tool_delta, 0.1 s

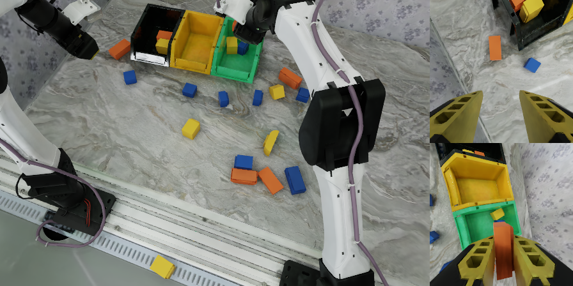R 72 548 596, -24 76 60, 42 -48 77, 21. L -341 591 575, 22 94 28, 72 3 -69, 55. Camera 704, 0 90 44, 100 0 0

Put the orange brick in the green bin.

R506497520503508489489 L506501506498508492501
